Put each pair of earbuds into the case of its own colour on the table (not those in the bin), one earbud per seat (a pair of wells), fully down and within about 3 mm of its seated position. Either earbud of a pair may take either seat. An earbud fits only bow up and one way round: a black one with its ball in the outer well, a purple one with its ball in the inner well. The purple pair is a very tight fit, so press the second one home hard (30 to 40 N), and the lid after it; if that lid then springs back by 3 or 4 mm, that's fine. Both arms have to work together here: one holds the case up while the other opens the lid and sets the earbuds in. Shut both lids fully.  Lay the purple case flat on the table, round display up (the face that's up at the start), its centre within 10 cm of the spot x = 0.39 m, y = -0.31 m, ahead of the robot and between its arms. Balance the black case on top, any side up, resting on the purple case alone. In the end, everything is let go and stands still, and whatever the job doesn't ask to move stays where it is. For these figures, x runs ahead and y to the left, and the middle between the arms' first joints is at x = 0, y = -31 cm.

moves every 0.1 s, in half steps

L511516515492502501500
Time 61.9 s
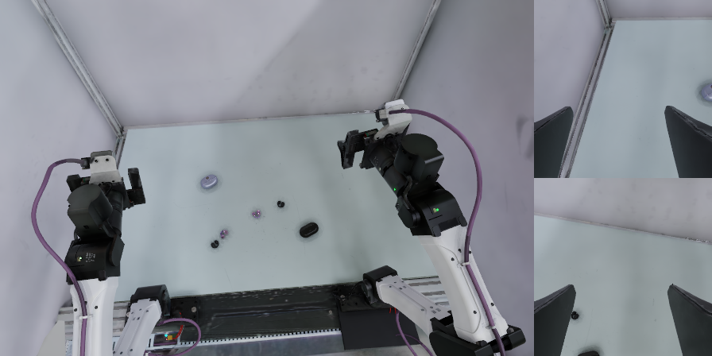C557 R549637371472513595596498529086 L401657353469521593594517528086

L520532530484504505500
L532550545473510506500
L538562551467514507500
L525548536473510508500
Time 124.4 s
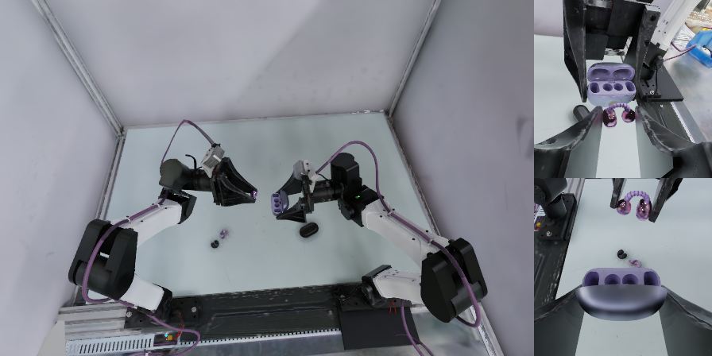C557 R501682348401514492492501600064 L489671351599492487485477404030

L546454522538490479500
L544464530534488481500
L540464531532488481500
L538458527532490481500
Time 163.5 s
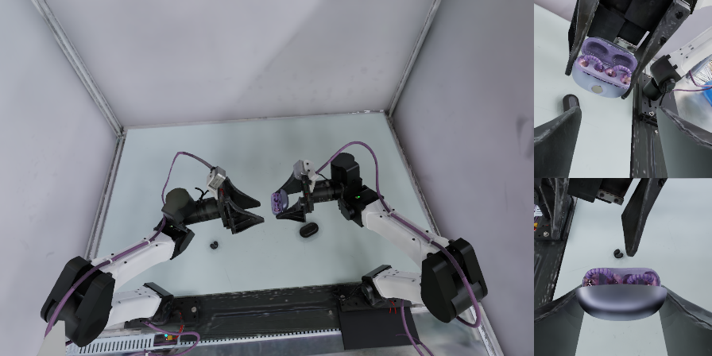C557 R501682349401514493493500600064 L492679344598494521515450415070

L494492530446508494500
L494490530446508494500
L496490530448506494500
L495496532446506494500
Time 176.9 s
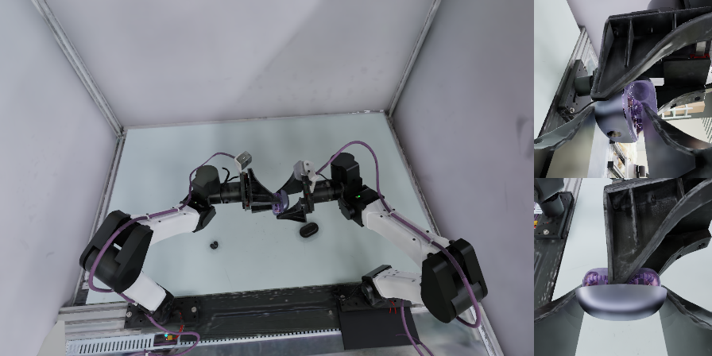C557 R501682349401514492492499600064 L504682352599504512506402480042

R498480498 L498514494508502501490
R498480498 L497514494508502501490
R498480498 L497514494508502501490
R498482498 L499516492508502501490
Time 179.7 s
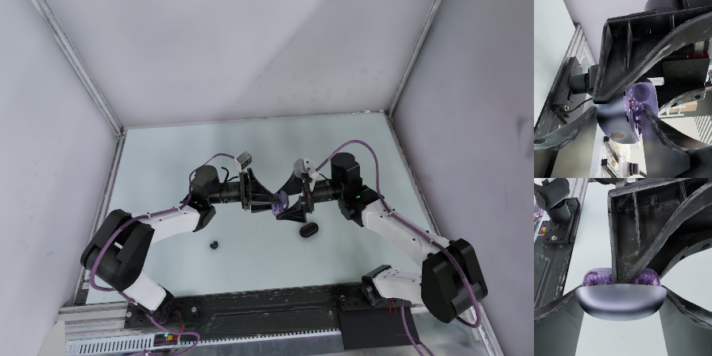C557 R501681348401513491492505600064 L504682352599503510505402483039

R500508504508500499490 L500496502484498499490
R500506504508500499490 L500496502484498499490
R502506506508502499490 L500496502486498499490
R500506506506502498490 L500496502488498499490
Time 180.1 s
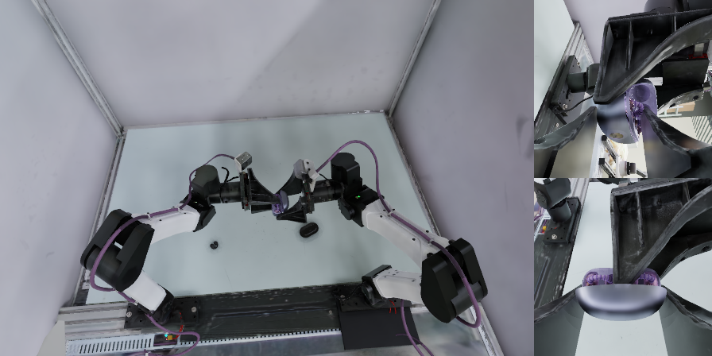C557 R501681347401513490491503600064 L504682352599503510505401485040

R500506506506502498490 L500496504490498499490
R500506506 L500496504492498499490
R500506506 L500496504494498500490
R500506506 L500496504
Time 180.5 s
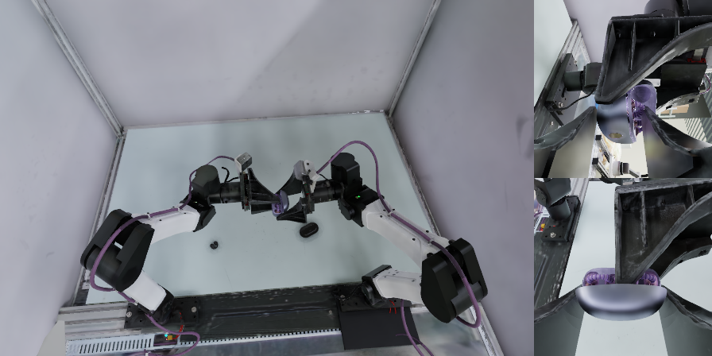C557 R501681347401513490490501599064 L504682352599504510505401490041

R500506506 L500496502
R500506504 L500496502
R500504504 L500496502
R500504504496504498490
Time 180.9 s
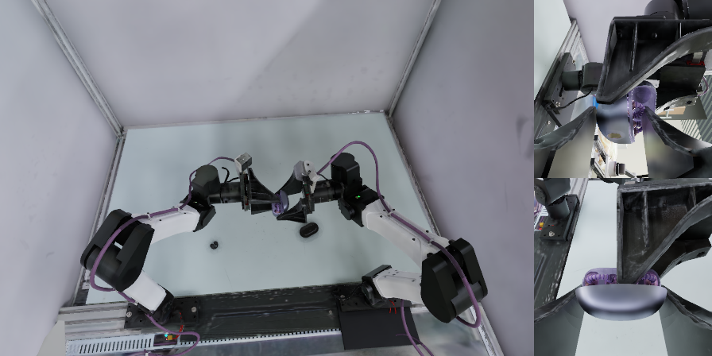C557 R501681347401513490490499599064 L504682352599504510505400492041

R500504504496504498490 L500496502506500498540
R500504504496504498490 L500496500506500498540
R500504504494504498490 L500496500506500498538
R503508488480500496490 L500496502522500498505
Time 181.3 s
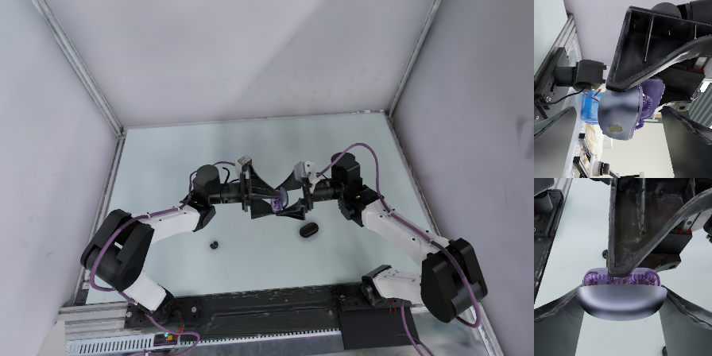C557 R501681351401513495493489599064 L504682352599506510506400503080

R503508482474496496490 L500494502528500498500
R504506480474496498490 L500494502528500498500
R503506482474496498490 L500494502526500498500
R503506482478496498490 L484496497520500502500
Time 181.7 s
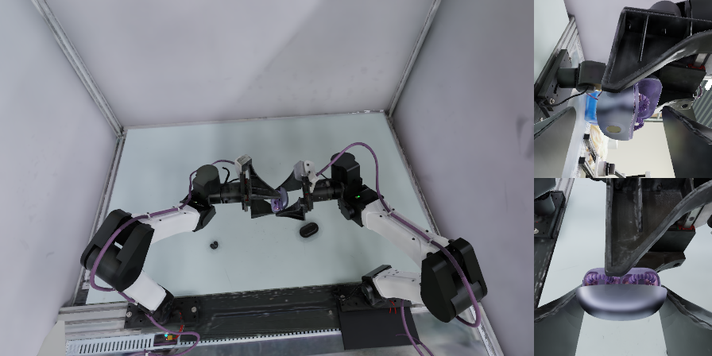C557 R501681350401513494493493600064 L504682352599505510506400498080

R503506484482496499490 L471500492509500509500
R503504488488498499490 L455504484498498520500
R501504492492498499490 L448514478486498529500
R500502496 L459524481482500529500
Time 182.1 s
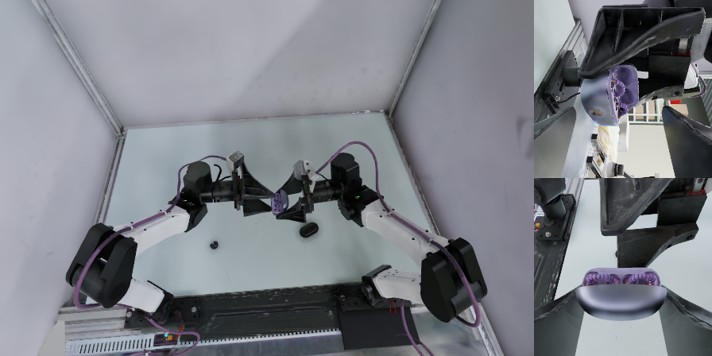C557 R501682348401513492492501600064 L498678350599510513510401493080

L469528481479500536500
L473532484476500544500
L475526486478500554500
L475520486479498559500
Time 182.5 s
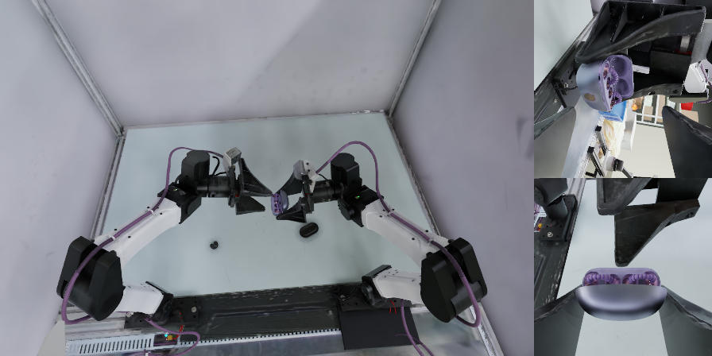C557 R501682348401513491492501600064 L496674350596526513526403497080

L483524487479498560500
L491534481477498562500
L496550480476500550500
L493564481477502538500
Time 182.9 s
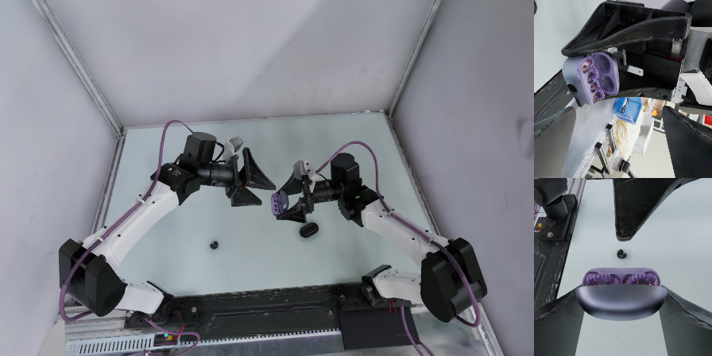C557 R501682348401513491492501600064 L496669350589544515545411499080

L487570485478500526500
L489556489482500519500
L495542494487502513500
L497538494489502511500
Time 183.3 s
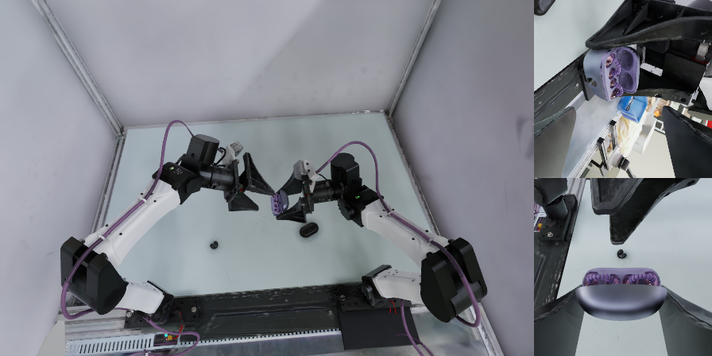C557 R501682348401513491492501600064 L495674349585551513551414504080

L498532494491502507500
L498520496494502505500
L500510496
L500508496
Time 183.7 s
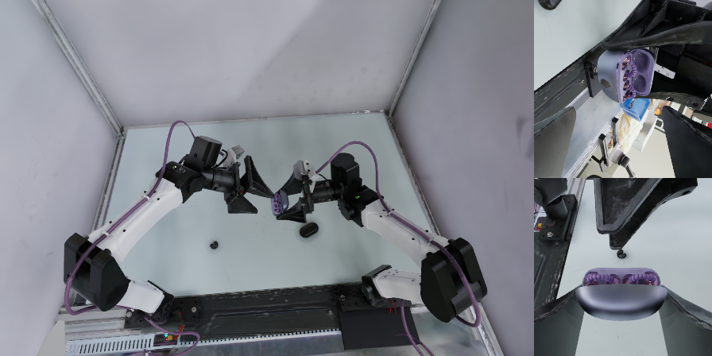C557 R501682348401513491491501600064 L494677349583554511554416506080

L502504498
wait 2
L512500501
L524502502
L534504505
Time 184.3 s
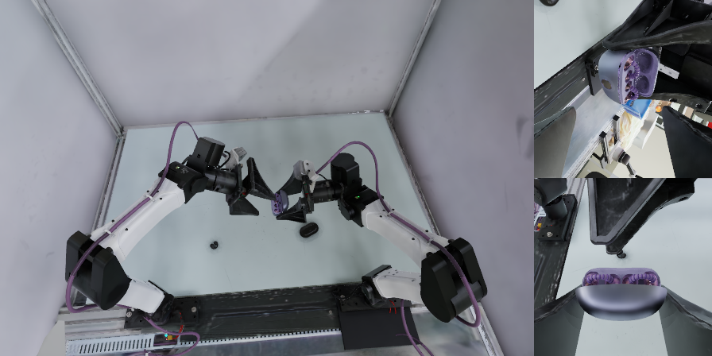C557 R501682348401513491491501600064 L496678347583555508555416506080

L539500509
L539498515502496496500
L537494519504494494500
L536494521504494494500
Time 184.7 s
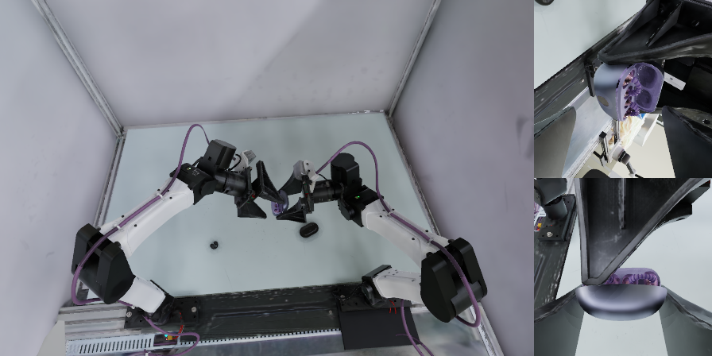C557 R501682348401513491491501600064 L501681347583556507555417506080

L534494521504494494500
L527492518504494496500
L521494518504494494500
L515494517504494494500
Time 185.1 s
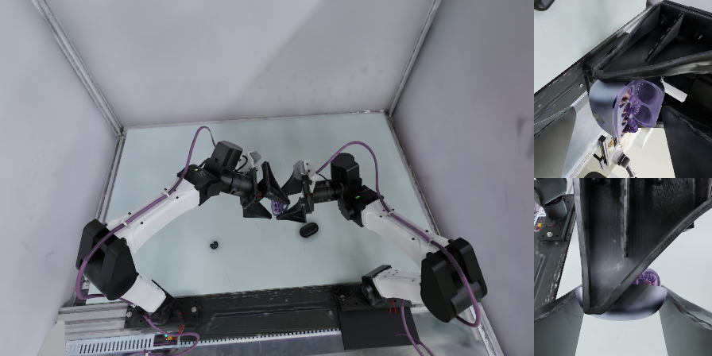C557 R501682348401513491491501600064 L504682348583556507555417506080

L515496517504494494500
L513506513502494496500
L513512511
L511516509
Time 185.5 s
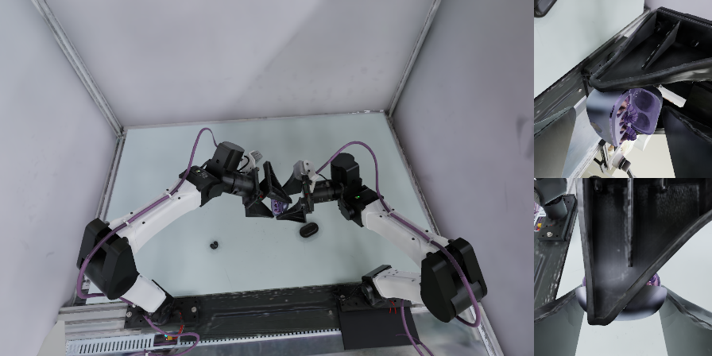C557 R501682348401513491491501600064 L506683348583555508555416506080

L509508511
L507502511
L505498510
L505496508
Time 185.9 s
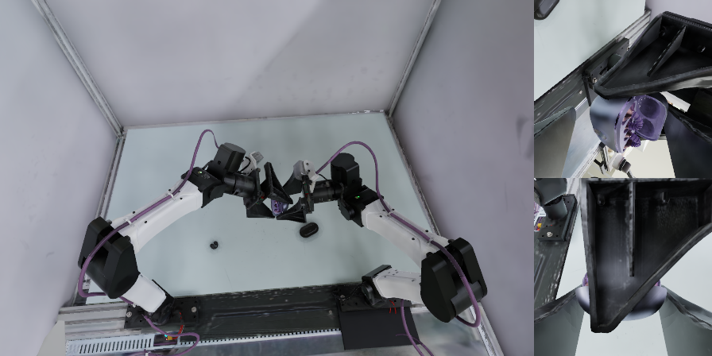C557 R501682348401513491491501600064 L506684349583555509554416506080

L505498508
L503498506
L502500504
hold
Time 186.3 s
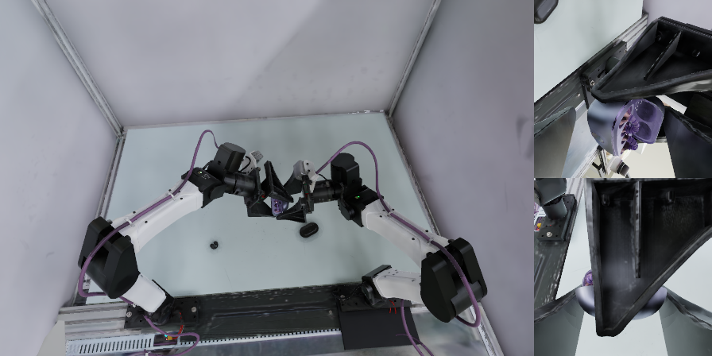C557 R501682348401513492492501600064 L507684350584554510553416506080

hold
hold
L492500499
L482500499
L476500496
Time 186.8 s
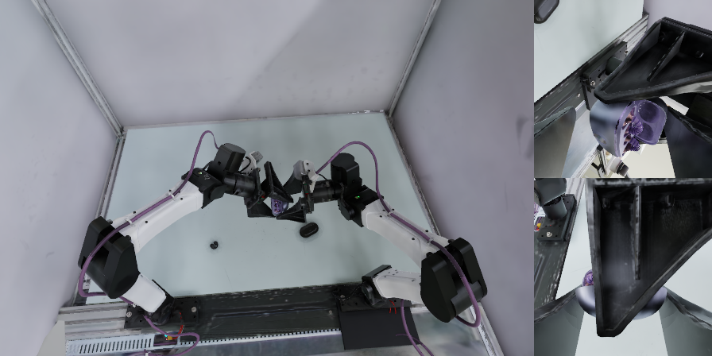C557 R501682348401513492492501600064 L506685349583554510554416507080

L470496496
L464490495
L458488495
L458490493
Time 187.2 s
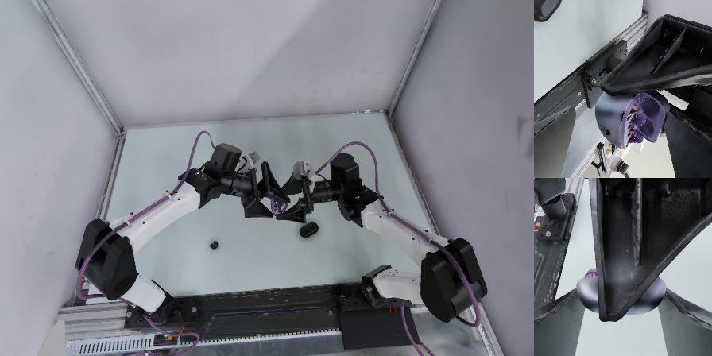C557 R501682348401514492492501600064 L504684350584553510553415507081

L463492491
L465496489
L467496487
L467496487
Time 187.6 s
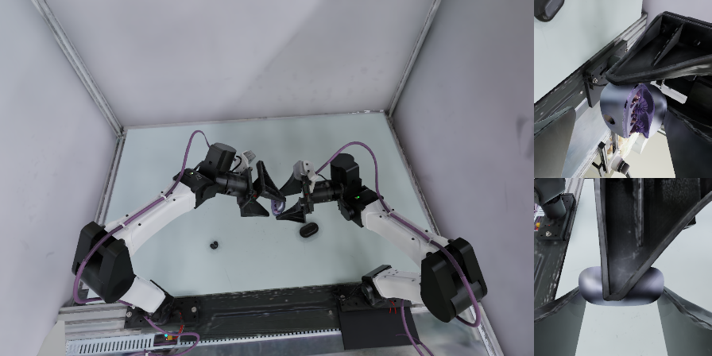C557 R501683348401514492492501600064 L501684350584553511552415507081

L467496487
L469494485501504492500
L473490486504504478500
L489484489507504462500
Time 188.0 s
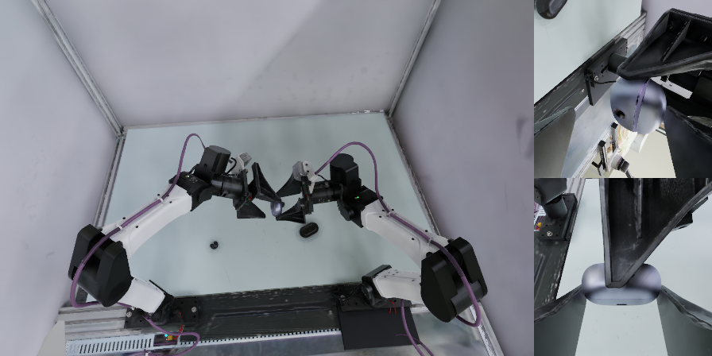C557 R501683348401514491491501600064 L499685349586549511549413507081

R502496502 L502476494508504452500
R504496504 L510474501506504450500
R504496504 L514472503508504450500
R502496504 L514468505508504456500
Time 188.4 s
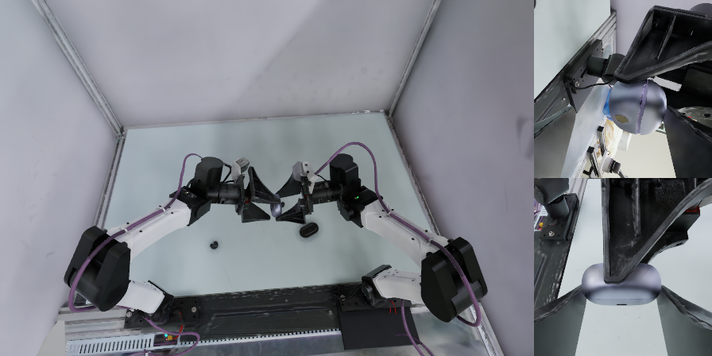C557 R501683347401514491491501600064 L501685349595530512529405506081

R502496504 L515466507510504457500
R500496504 L515464507510504457500
L515462507512504457500
L510462505511504467500
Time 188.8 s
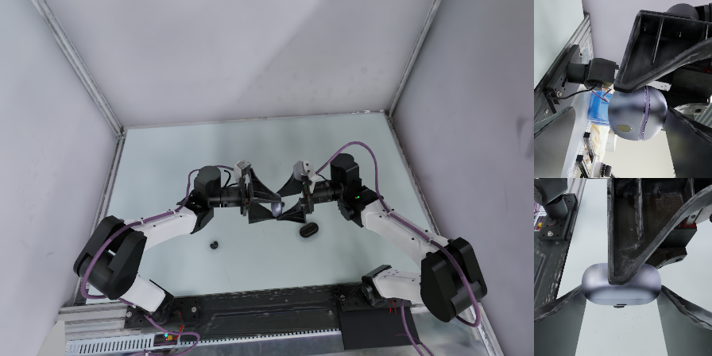C557 R501682348401514491491501600064 L503686350598513513513401506081

L504462502512504477500
L500462498511504485500
L498470496509504491500
L496482496504502494500
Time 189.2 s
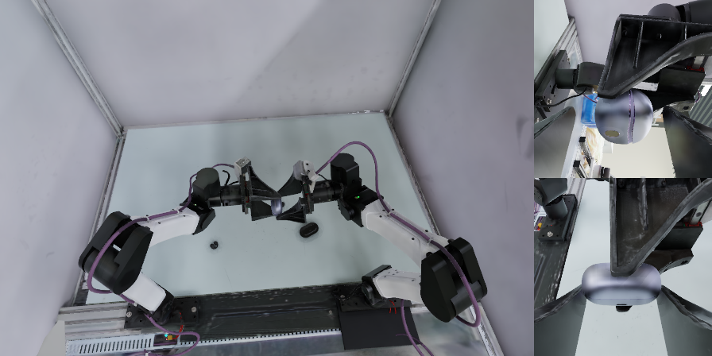C557 R501682348401513491491501600064 L504682351599506513506400502081

L496486496504502496500
L496490496
L498492498
L498494498
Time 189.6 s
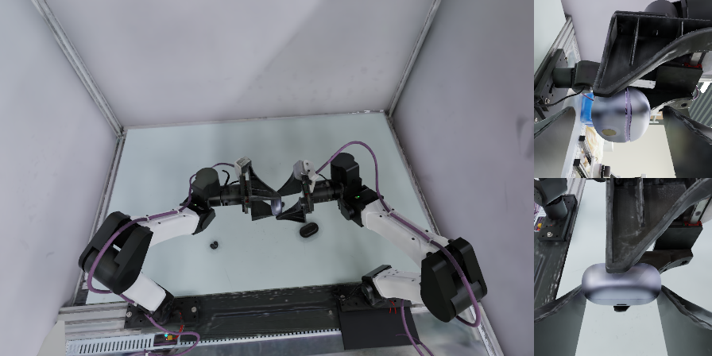C557 R501682348401513491491501600064 L504682351599505512505400501081

L498496498
L498496500
L498496500
L498496500
L500496498
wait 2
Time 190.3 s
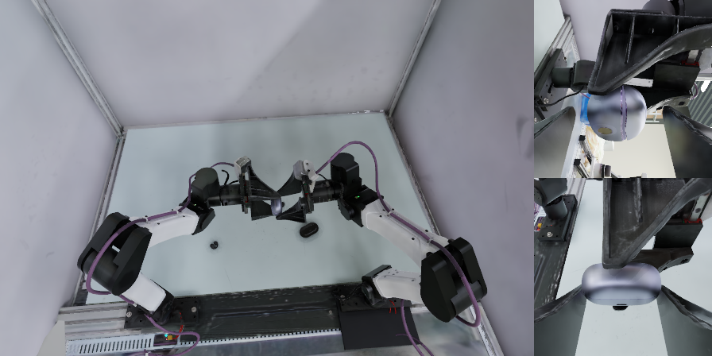C557 R501682348401513491491501600064 L504681350599504512504400501081

hold
hold
L502504504498498504484
L502504506495496508484
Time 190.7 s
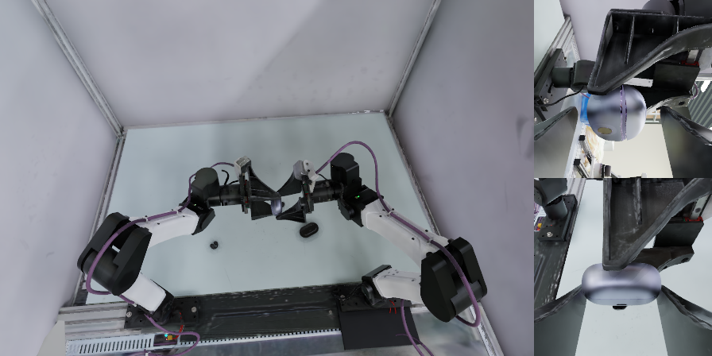C557 R501682348401513491491501600064 L504681350599505512505400501072

L502502506495496508489
L502500506498496506500
L503496508500496502460
L503496510500496500460
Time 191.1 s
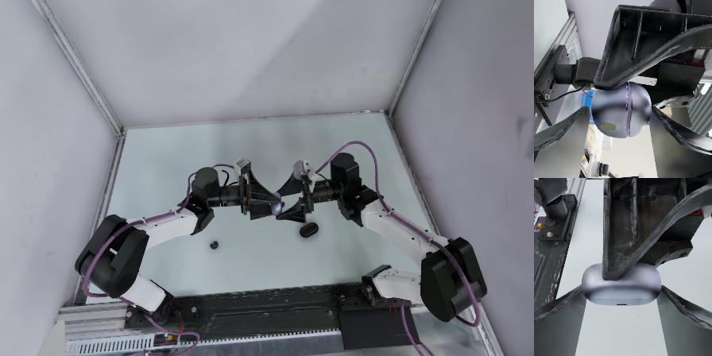C557 R501682348401513491491501600064 L503682350599507511507400503052

L503496512502496500460
L503498510500496500460
L503498510500496500460
L503498510500496500460
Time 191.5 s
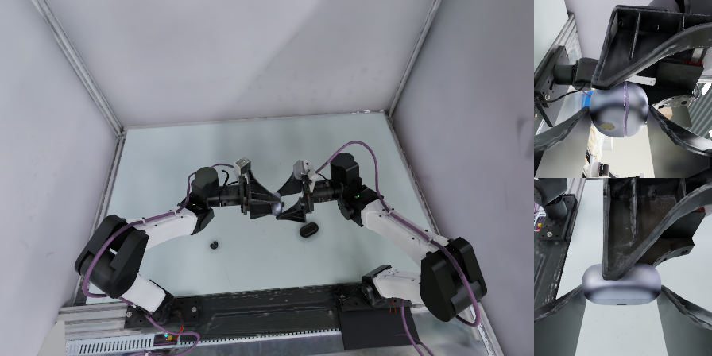C557 R501682348401514491491501600064 L503681350599507512507400503050

R500494500 L503504510
R500490500 L503510508
R500486500 L503516508
R500480500 L503524508
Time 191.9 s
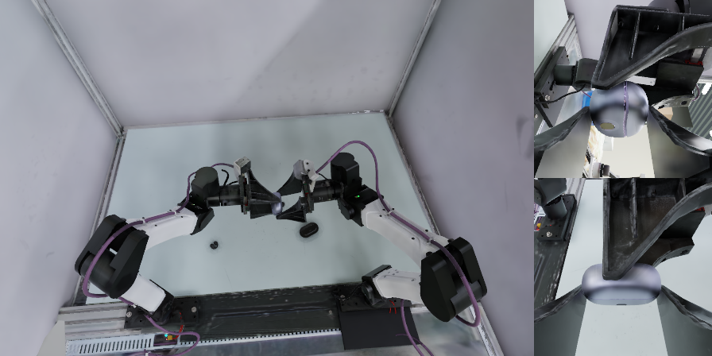C557 R501682349401514492491501600064 L503681350599507512506400502050

R500482498 L503524508
R500484498 L503526506
R500484496 L502526506
R498486496 L502526504
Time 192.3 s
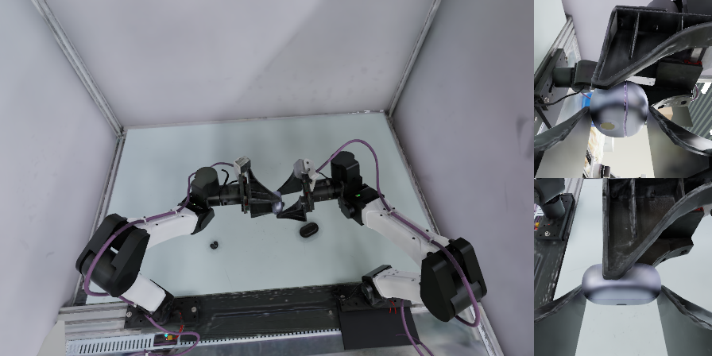C557 R501681349401514492492500600064 L503681350599505512505400501050

R498486496 L502528504
R498486496 L502528504
R498486494 L502528502
R498492494 L502522502498498506490
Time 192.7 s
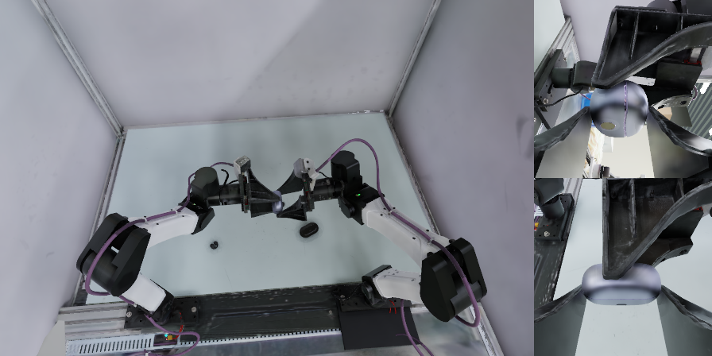C557 R501681349401514492492500600064 L503680351599505512505400501049

R498498494 L502518502498498506490
R498500494 L502514502498498506490
R498504494 L502508502498498506490
R498508494 L502504502498498506490
R498508494 L502504502498498506490
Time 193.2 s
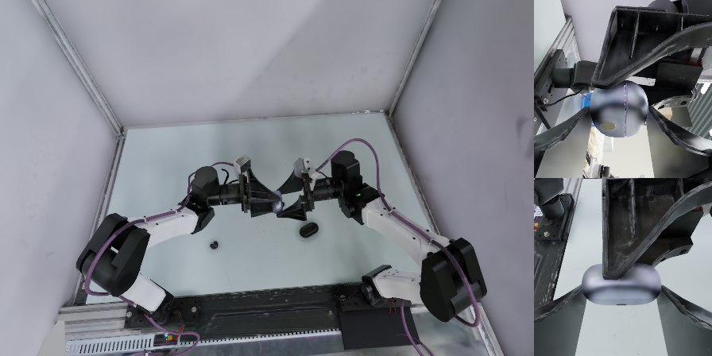C557 R501681349401514493493500600064 L503680351599505512505400502049

R499508492 L502504502
R499508492 L502506502
R499508492 L502504500
R499508492 L502504500
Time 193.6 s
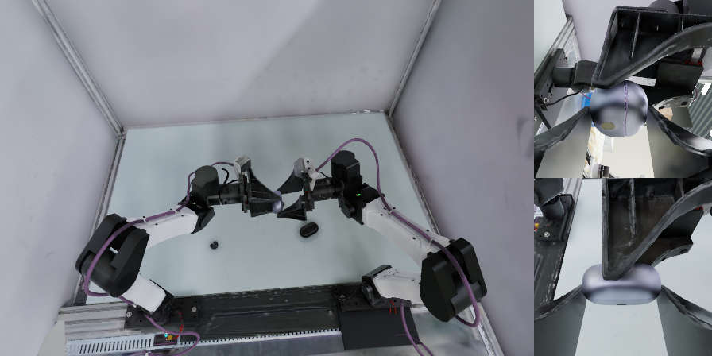C557 R501681349401514493493501600064 L503680351599506512506400502049

R499510492 L502504502
R498510494 L502506502
R498508494 L502504500
R498506494
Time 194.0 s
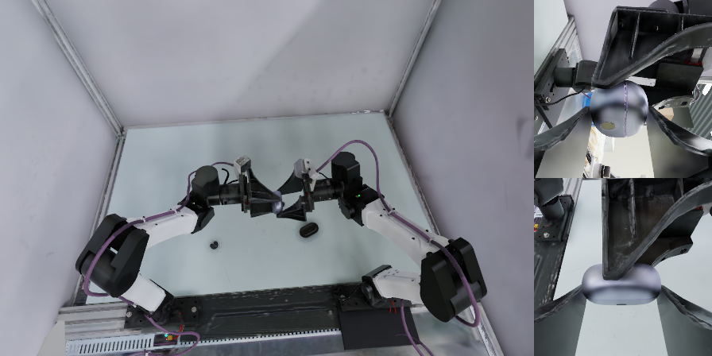C557 R501682349401513493493500600064 L503681351599507512507400502049

R498506494
R498504494
R498504494
R500504494
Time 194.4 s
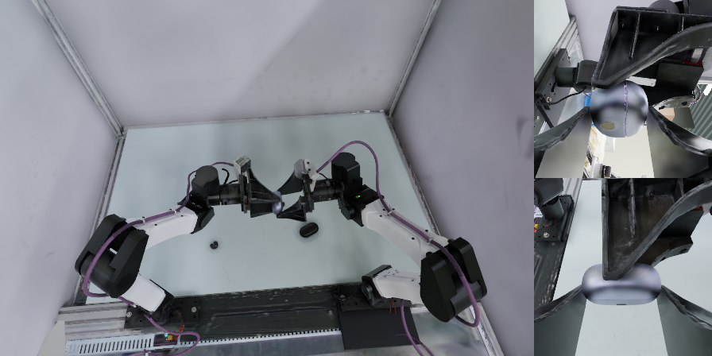C557 R501682349401513493493500600064 L503681351599507512507400502049

R500502496
R500502496
R500502496
R500502496
R500502496
R500502496
R500502496
R500502496
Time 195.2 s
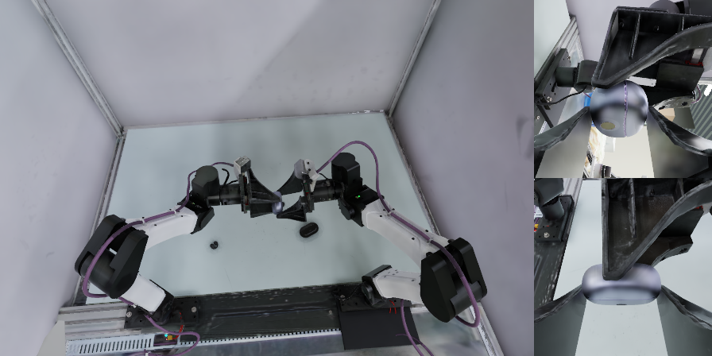C557 R501682349401513493493500600064 L503681351599508512507400502049

R500502496500498498522
R500502496500498498522
R500502496500498498521
R504504504 L496494496
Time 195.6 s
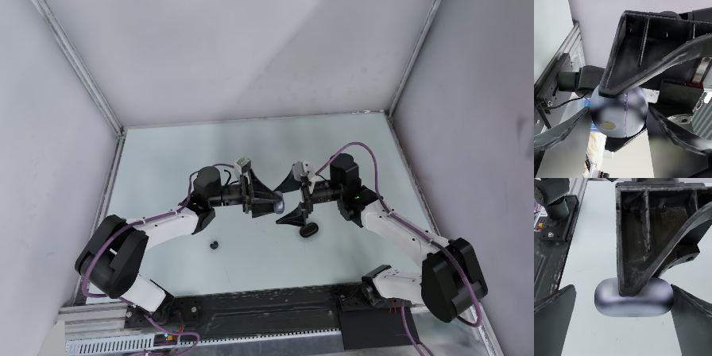C557 R500681347401513490490499599085 L504682351598509516509400504049

R505504508 L494492496502506496490
R505504508496504498500 L494492496502506496490
R505504508496504498500 L497492494502506496490
R525502508496504498500 L483498493500506498490
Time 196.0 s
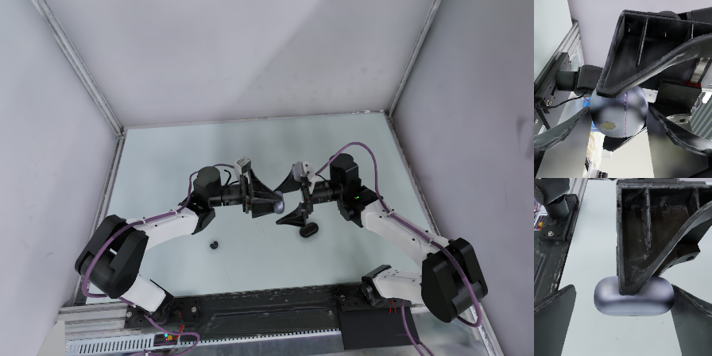C557 R501682347401513490490499599085 L504682351598509515508400504049

R547496510 L469504491498506500490
R565490511 L454522498485498509490
R570486506 L448540500473492516490
R544488498 L446558502464486525490
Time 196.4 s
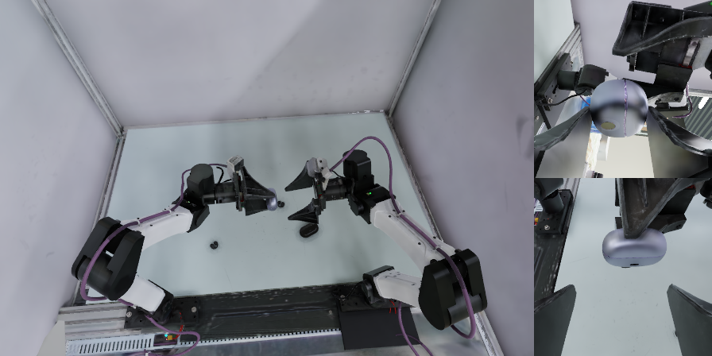C557 R510681350401514494494500600085 L499683354598512518510401510049

R523496492498494500500 L448572504460482529490
R505502488498492500500 L451580510459478535490
R503500492 L453582516461474539490
R500496498 L456576521465474541490
